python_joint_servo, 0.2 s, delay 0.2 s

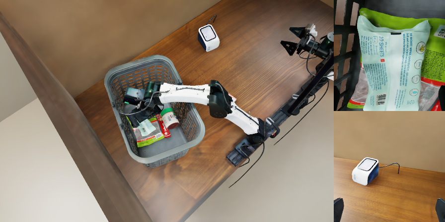R joints 1 0 0 0 -13 -2, 241 -209 202, 97 23 -1, 23 -97 4, 101. L joints 40 137 126 -66 -3 43, 393 594 101, 16 19 -97, -4 -98 -20, 99. Camera -71 844 1190, 35 -30 -89, -65 -76 0
right.servo_j([0.016, 0.000, 0.003, -0.007, -0.225, -0.038])
right.gripper.move(0.101)
left.servo_j([0.693, 2.389, 2.201, -1.153, -0.051, 0.746])
left.gripper.move(0.099)

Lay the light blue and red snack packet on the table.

left.servo_j([0.676, 2.417, 2.139, -1.089, -0.103, 0.717])
left.gripper.move(0.100)
